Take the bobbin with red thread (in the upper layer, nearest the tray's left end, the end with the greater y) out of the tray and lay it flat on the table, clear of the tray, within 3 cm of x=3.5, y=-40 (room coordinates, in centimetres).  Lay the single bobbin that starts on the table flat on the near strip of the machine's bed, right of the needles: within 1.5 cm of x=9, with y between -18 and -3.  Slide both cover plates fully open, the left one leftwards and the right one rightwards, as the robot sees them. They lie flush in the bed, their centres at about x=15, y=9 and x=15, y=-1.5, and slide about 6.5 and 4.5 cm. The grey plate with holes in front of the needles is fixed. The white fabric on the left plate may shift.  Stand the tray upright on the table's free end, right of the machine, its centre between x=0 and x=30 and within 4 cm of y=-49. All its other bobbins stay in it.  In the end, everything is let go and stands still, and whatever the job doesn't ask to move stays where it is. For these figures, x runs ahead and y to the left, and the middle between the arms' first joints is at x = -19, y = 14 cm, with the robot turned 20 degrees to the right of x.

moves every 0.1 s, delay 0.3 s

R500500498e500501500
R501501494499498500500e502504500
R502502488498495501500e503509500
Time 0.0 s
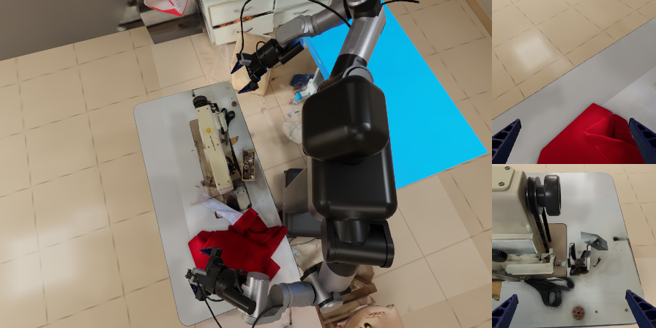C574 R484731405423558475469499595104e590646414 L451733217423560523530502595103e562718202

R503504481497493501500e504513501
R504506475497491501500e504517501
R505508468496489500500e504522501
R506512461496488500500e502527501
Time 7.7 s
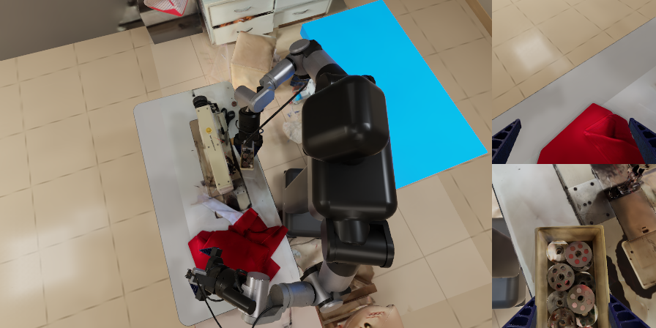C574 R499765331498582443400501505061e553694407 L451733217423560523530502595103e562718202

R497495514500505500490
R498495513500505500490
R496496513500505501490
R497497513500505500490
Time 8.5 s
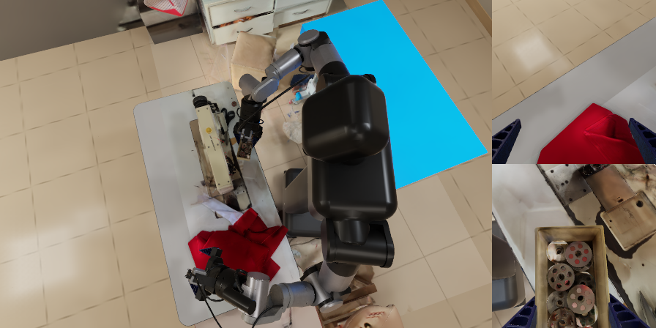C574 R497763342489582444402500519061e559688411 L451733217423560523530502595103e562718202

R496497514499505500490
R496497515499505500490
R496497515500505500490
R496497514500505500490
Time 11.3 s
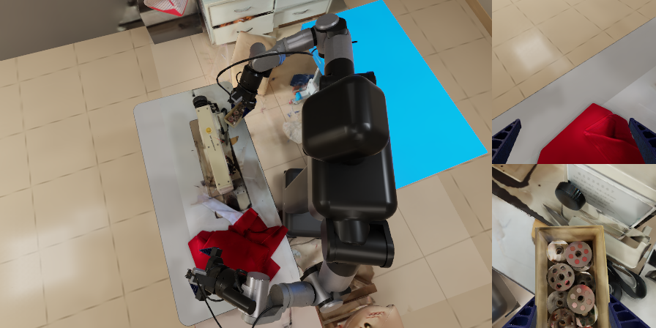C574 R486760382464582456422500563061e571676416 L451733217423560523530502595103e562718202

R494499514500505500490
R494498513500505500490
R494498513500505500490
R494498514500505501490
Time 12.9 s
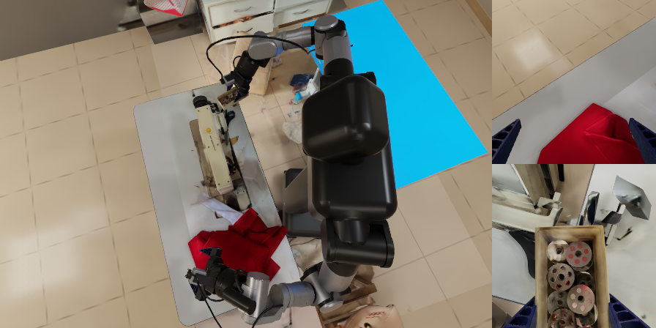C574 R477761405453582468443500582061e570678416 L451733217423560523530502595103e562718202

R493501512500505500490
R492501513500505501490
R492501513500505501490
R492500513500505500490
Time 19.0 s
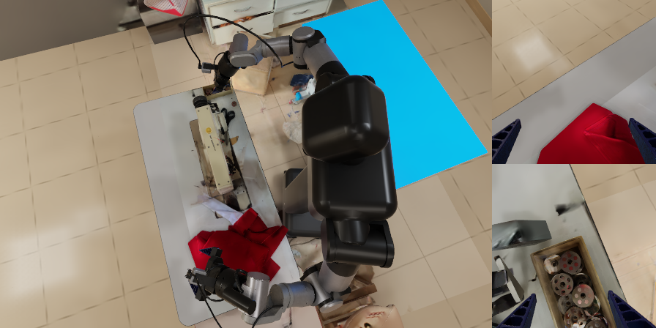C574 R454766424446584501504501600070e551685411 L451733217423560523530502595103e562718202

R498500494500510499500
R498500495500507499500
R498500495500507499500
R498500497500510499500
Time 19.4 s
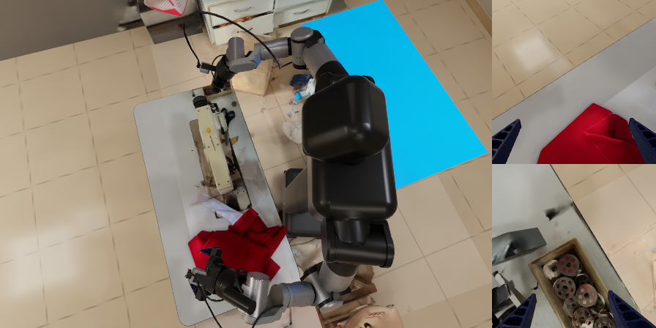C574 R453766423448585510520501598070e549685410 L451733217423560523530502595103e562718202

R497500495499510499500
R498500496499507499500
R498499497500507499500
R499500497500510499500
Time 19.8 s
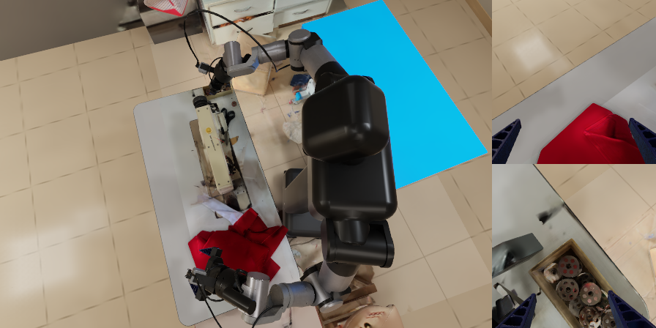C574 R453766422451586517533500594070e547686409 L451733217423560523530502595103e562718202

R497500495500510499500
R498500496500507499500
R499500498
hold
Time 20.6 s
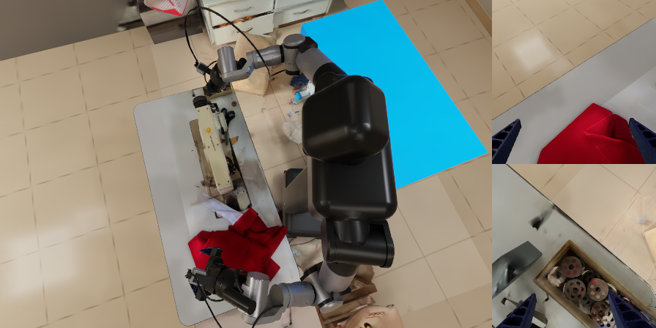C574 R452766420456586525549500587070e543688406 L451733217423560523530502595103e562718202

R498504501500501500473
R498504501500501500492
R496505502
R494507502
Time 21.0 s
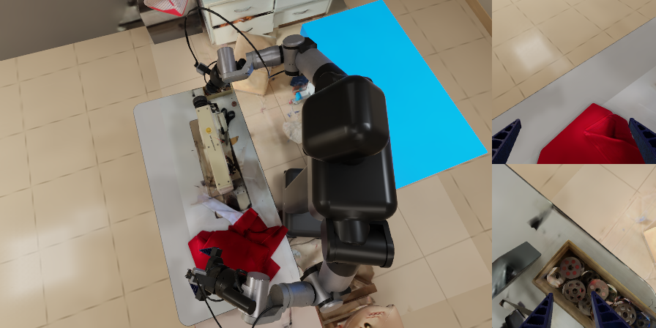C574 R452767421457587525550500587035e542689406 L451733217423560523530502595103e562718202

R495508502
R496507502
R496507502
R496506502
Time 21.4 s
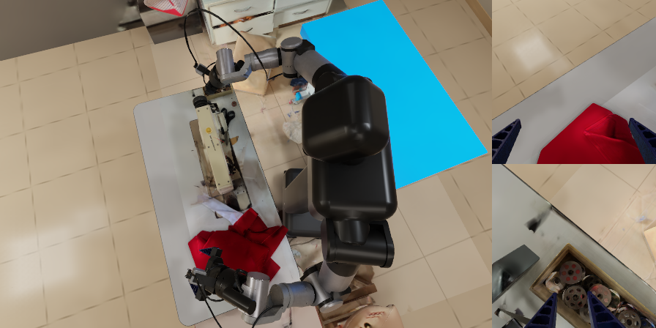C574 R450769421457587526551500586031e541690404 L451733217423560523530502595103e562718202

R496505502
R496504502
R497504501
R497504501
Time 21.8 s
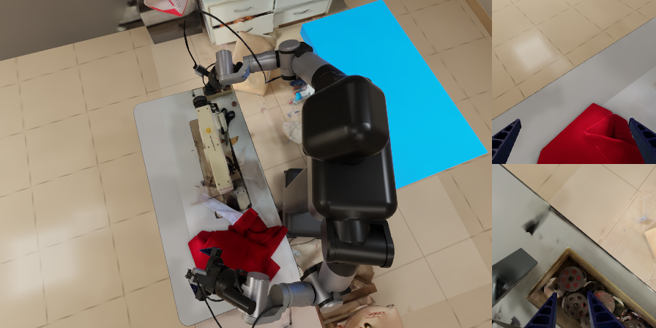C574 R449772422457587526551500586031e539691403 L451733217423560523530502595103e562718202

R497504501
R497503501
R498502501
R498502501
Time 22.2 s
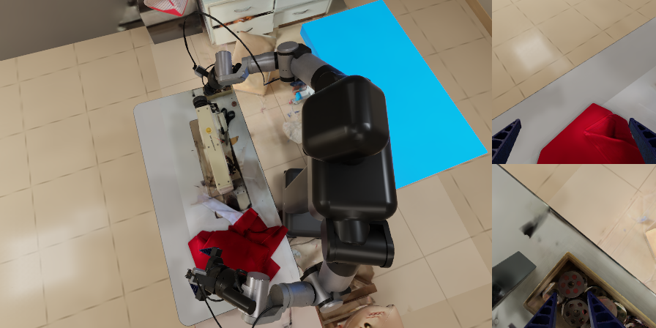C574 R448774423457587526551500586031e538692401 L451733217423560523530502595103e562718202

R498503500
R498503500
R497503501
R497502501
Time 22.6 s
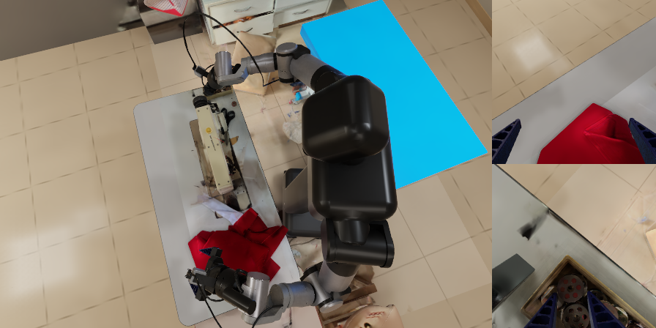C574 R447775423457587526551500586031e537692401 L451733217423560523530502595103e562718202

R498502500
R498503500
R497503501
R498502501
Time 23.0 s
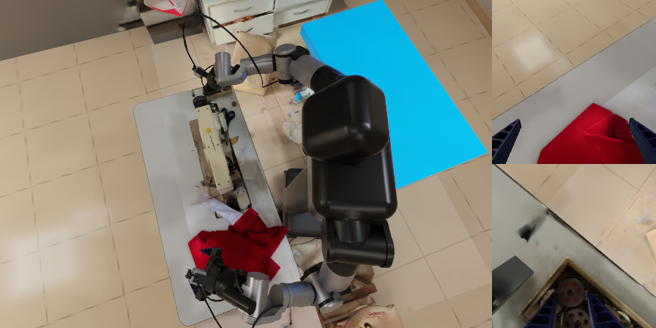C574 R447776423457587526551499586031e536693400 L451733217423560523530502595103e562718202

hold
hold
hold
hold
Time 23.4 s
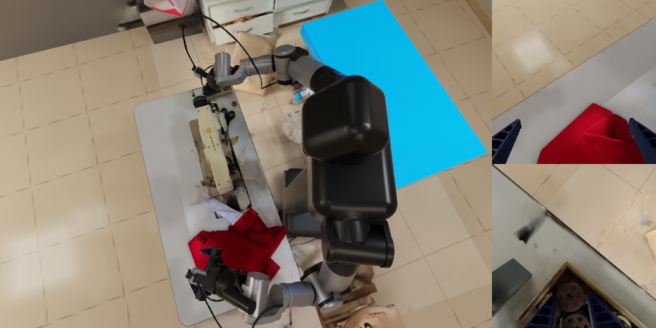C574 R446777424457587526551499586031e535693399 L451733217423560523530502595103e562718202

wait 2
R499500499499500500469
R500500499499500500469
R499499500500501500475
R499499500500500500475
R500500500500500500475
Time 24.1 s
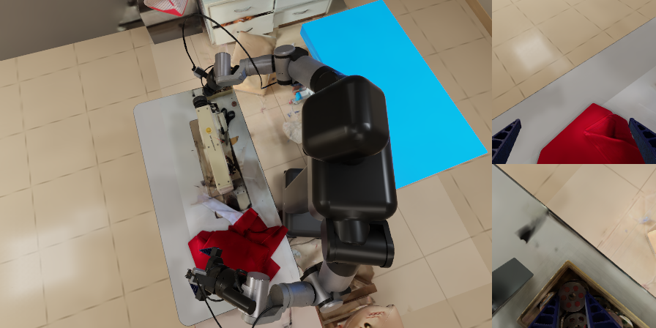C574 R446777424457587525551500586025e535693399 L451733217423560523530502595103e562718202

R502494500
R502488500
R501485500
R501486499
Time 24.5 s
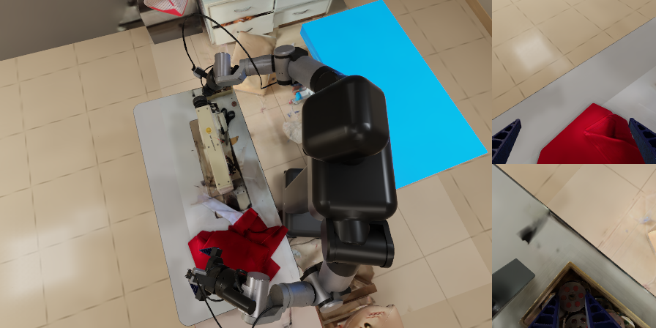C574 R446777423457587525551500586025e535693399 L451733217423560523530502595103e562718202

R501485499
R501487499
R506493497500498500490
R511497494500496500490
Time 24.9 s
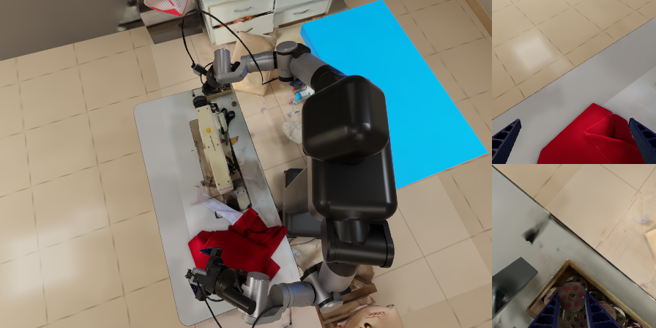C574 R447771423457587525551500586025e537691402 L451733217423560523530502595103e562718202

R513499493500495500490
R512498492500494500490
R512497492500494500490
R512497492500495500490
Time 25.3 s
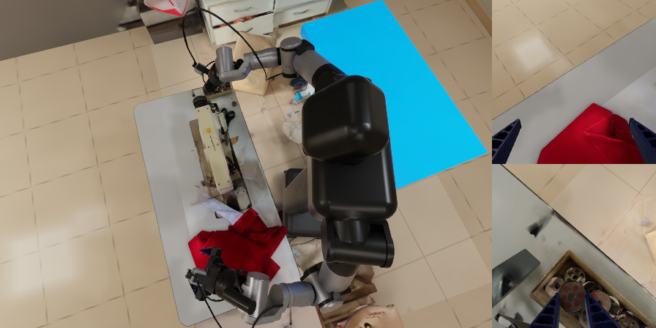C574 R450768422456587524548500588025e541689405 L451733217423560523530502595103e562718202

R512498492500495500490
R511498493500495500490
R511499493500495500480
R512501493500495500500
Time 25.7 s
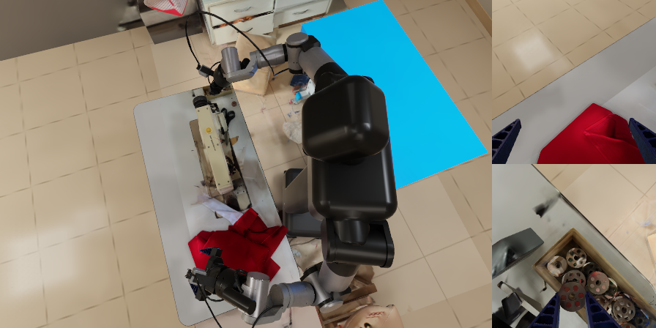C574 R455768419455587520541500591023e547688408 L451733217423560523530502595103e562718202

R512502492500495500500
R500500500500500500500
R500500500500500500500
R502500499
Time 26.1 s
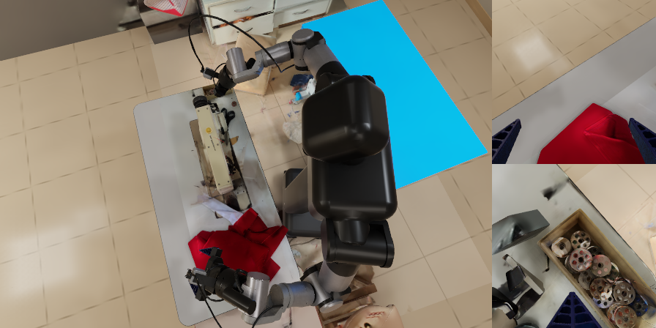C574 R460768416453587517534500594000e552686410 L451733217423560523530502595103e562718202

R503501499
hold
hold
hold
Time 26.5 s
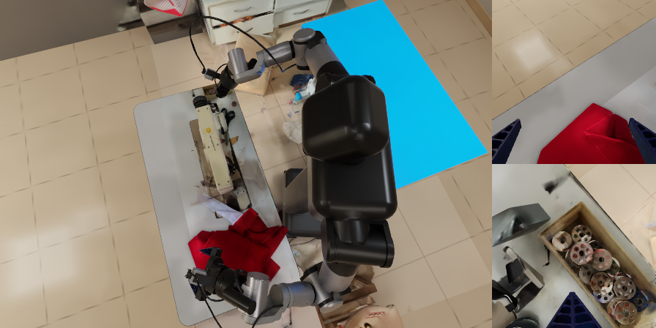C574 R461768415454587517534500594000e552686411 L451733217423560523530502595103e562718202

R496498503499507499533
R493498506498514498533
R491499506498516498524
R492500506498516497506
R492500505498516497500
R492499506498516498500
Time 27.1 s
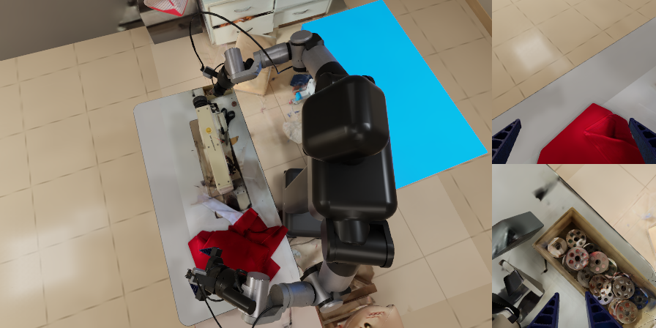C574 R459767417457588521546501589029e549687409 L451733217423560523530502595103e562718202

R493500505497516497500e478510484
R493501506497517497500e476509482
R495500502498510499500
R496500504499509498500
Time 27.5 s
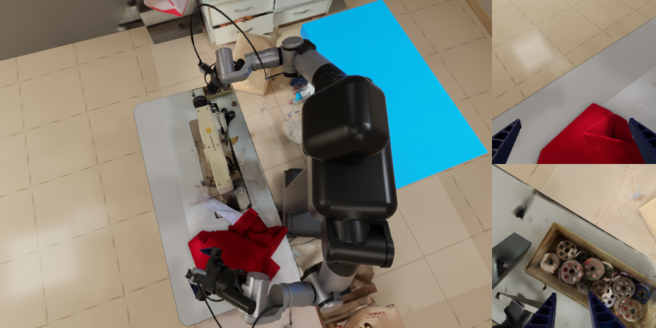C574 R456767419467590527565501576032e541690404 L451733217423560523530502595103e562718202

R496502504499512497500
R495501502499510498500
R498503502498509498500
R499504503498511498500
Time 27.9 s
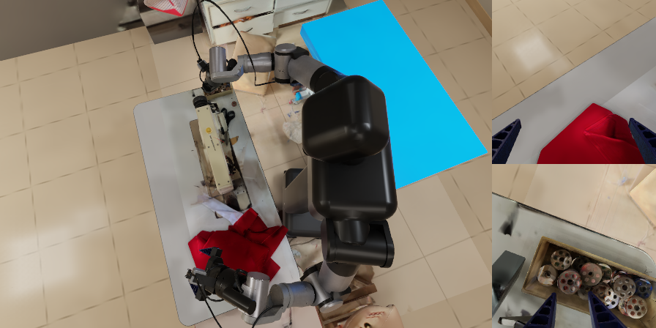C574 R454768421474592530578501563032e533691399 L451733217423560523530502595103e562718202

R498505502499511498500e483502483
R499505501500506499500e489505486
R500505498
R502505500
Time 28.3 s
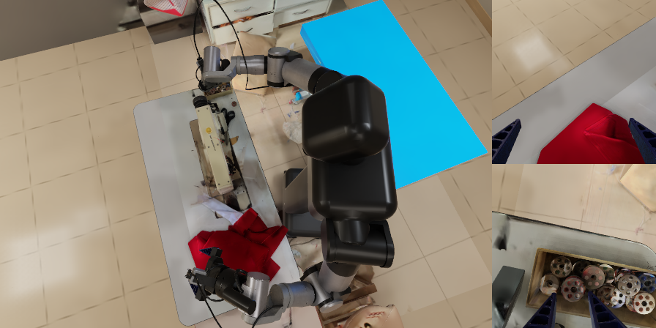C574 R452769422481593532586500550032e527691394 L451733217423560523530502595103e562718202

R501505499
R501504500
R500504500
R500504500
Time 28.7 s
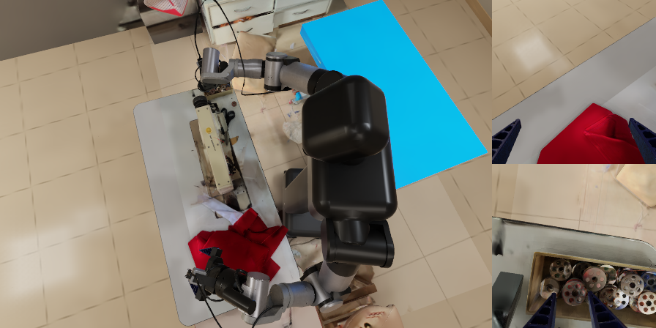C574 R452770422482593532588500547032e525692391 L451733217423560523530502595103e562718202

R500504499
R500504499e498506493
R500504499e497506492
R501505498
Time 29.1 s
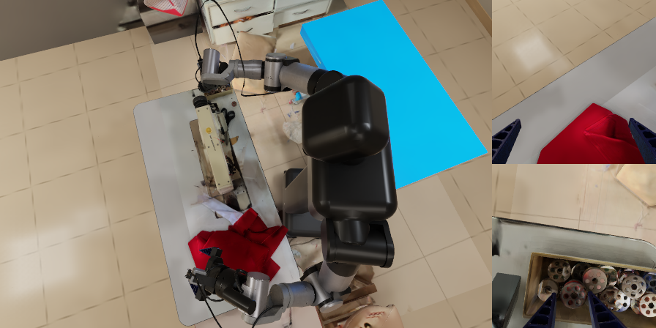C574 R452772422483593532588500547032e524692390 L451733217423560523530502595103e562718202

R502504500
R500504499
R500503499
R500502499
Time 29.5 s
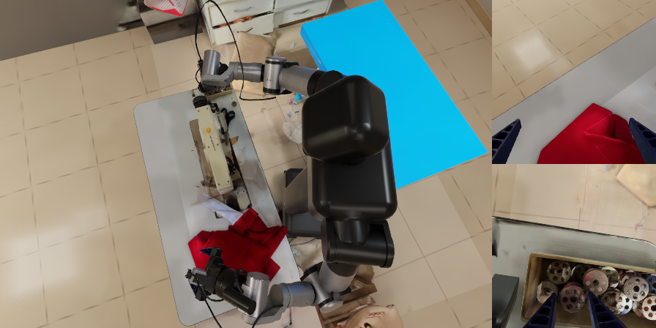C574 R452773422483593532588500547032e524694388 L451733217423560523530502595103e562718202

hold
hold
hold
hold
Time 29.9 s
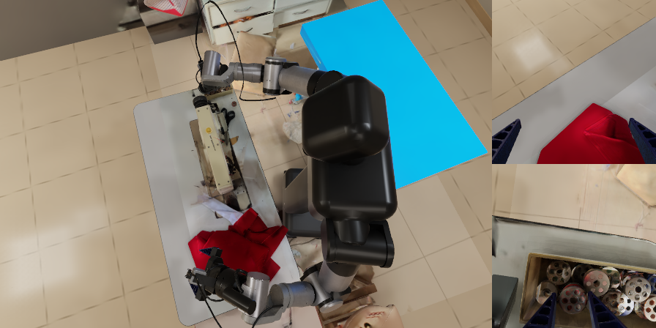C574 R452774422483593532588500547032e524694388 L451733217423560523530502595103e562718202

R500500500500500500468
R500500500500500500468
R500500500500500500475
R500500500500500500475
R500500500500500500475
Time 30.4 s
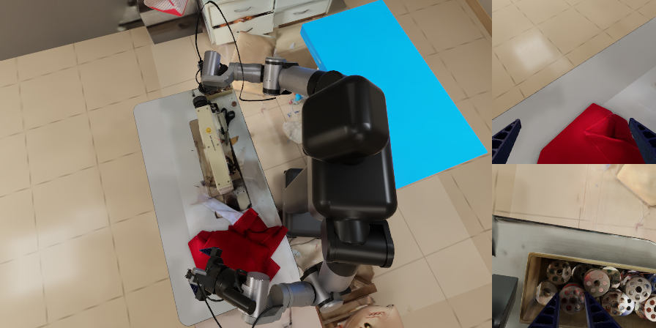C574 R452774422483593532588500547026e524694388 L451733217423560523530502595103e562718202

R501494500
R501488499
R502485499
R502485499
R501490500
R505495497499497500490
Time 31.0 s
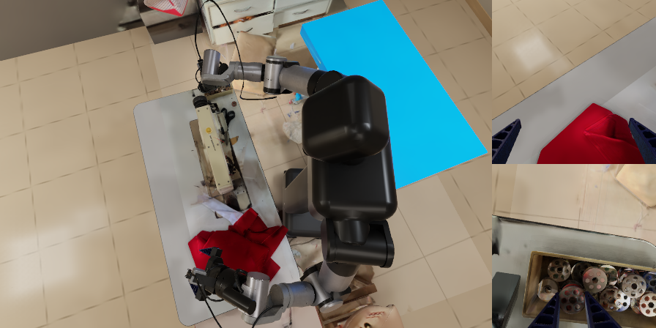C574 R452771422483593532588500547025e525694389 L451733217423560523530502595103e562718202

R511498493499494499490
R514498493500493499490e519514505
R513498492500493500490e519514504
R512498491499493501490
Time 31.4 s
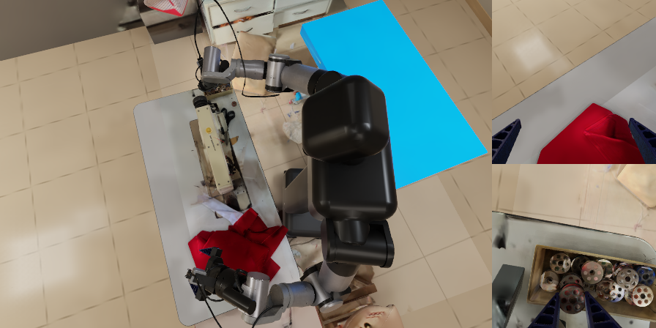C574 R454768421482593531587500550025e528695392 L451733217423560523530502595103e562718202

R510498494500494500490
R510500495500495500490
R512503493500494500490
R514505493500493500490
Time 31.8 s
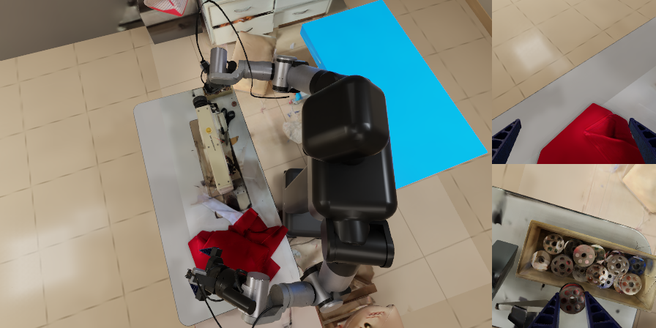C574 R459767418479593529581500559025e535699394 L451733217423560523530502595103e562718202

R513505492500493500490
R512504493500493500490
R510503494499494500490
R508505496500494500490
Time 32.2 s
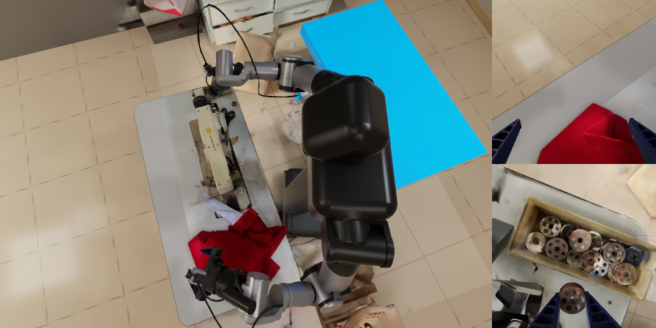C574 R463768415476593527575500566025e541701396 L451733217423560523530502595103e562718202

R506507496500494500490
R507508496500494500490e509496507
R506507497500495500490e509494508
R506507498500495499490
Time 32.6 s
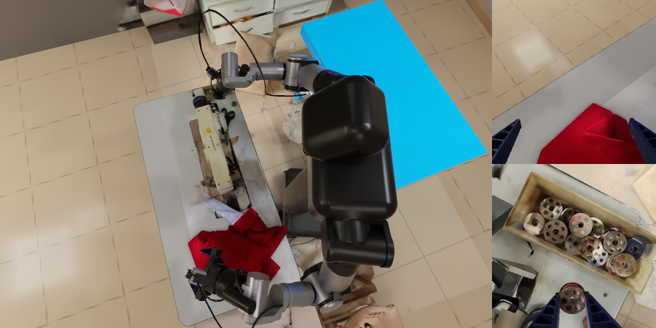C574 R467770413474593525568500573025e547702398 L451733217423560523530502595103e562718202

R505507496500495500490
R505506498500496500490
R505505498500497500490
R503503498500498500490
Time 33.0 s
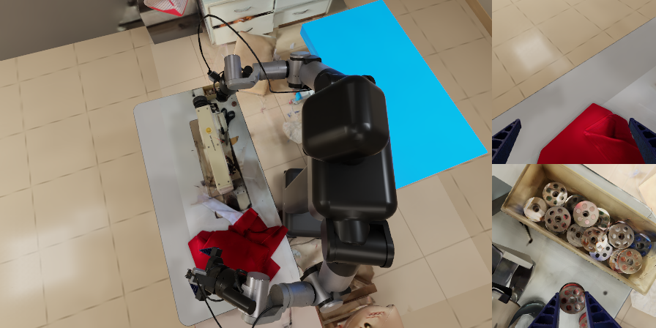C574 R469773411472593522563500578025e550701400 L451733217423560523530502595103e562718202

R502504499500497500490e502494506
R501504500500496500490e501492507
R502504501500496499490
R502505499500497499490
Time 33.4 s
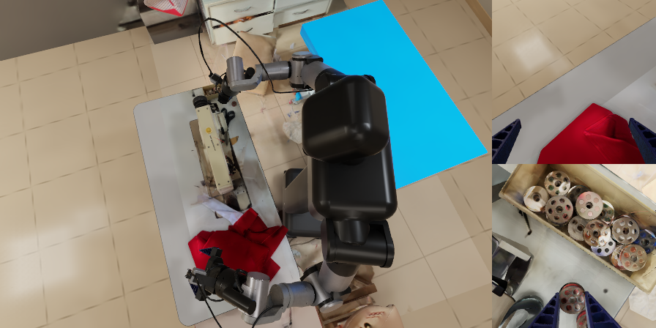C574 R470775410470593521559500581025e552702400 L451733217423560523530502595103e562718202

R502504500500498500490
R501503500500497500490
R502503500
R501503500500498500490
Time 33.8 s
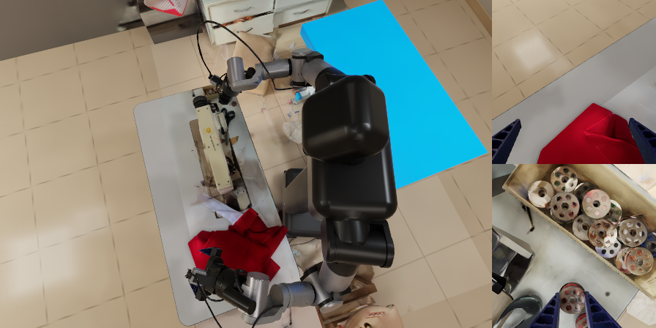C574 R470777410470593520555500584025e552700402 L451733217423560523530502595103e562718202

R502504500500497500490e501494505
R502504500499497499490e500493506
R502504501500498499490
R500503500500498500490
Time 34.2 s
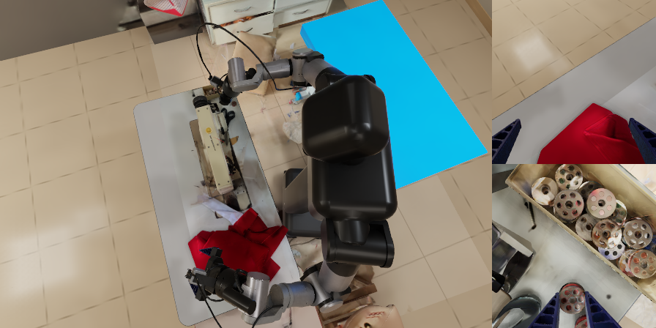C574 R470778410469593519551500586025e553700402 L451733217423560523530502595103e562718202

R501503500500497500490
R502504500
R502502501
hold
